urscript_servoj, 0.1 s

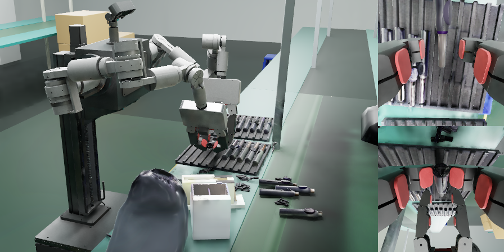R joints 10 84 -7 -75 -63 -58 -29, 421 36 97, -3 55 -84, -100 -4 1, 3. L joints -143 -88 136 -104 -56 118 11, 414 159 82, 2 -26 -97, -100 -3 -2, 85. Camera 935 -1681 852, -32 88 -34, 94 34 0
servoj([0.1826, 1.4666, -0.1162, -1.3082, -1.0932, -1.0112, -0.5138]) # right
rq_move(248) # right
servoj([-2.5040, -1.5423, 2.3688, -1.8121, -0.9808, 2.0609, 0.1960]) # left
rq_move(50) # left

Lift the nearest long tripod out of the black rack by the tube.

rq_move(255) # right
servoj([-2.4935, -1.5416, 2.3748, -1.8183, -0.9726, 2.0560, 0.1953]) # left
rq_move(74) # left
